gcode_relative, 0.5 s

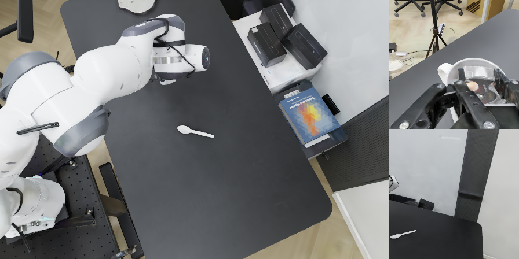R 460 349 142, -62 62 -49, 71 71 0, 40. Camera 419 -283 1103, 14 27 -95, 90 -43 1

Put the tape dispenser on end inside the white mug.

G91 G1 X-0.2 Y0.3 Z-0.1 A0.0 B0.0 C0.0 S0.1
